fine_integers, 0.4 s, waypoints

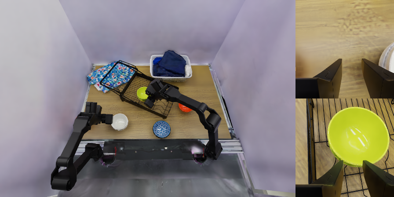R 370 24 139, 41 46 -79, 82 -56 10, 24. L 220 351 112, 46 -5 -89, -8 -100 2, 24. Camera -122 50 957, 50 -1 -87, -1 -100 1
36994,2402,13874,-24384,-13440,-9056,2356,22005,35073,11168,30122,-1077,7420,2370

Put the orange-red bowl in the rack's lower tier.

35873,-12698,12236,-26423,-11077,-7138,2372,23122,44639,9900,31723,4939,10982,2424
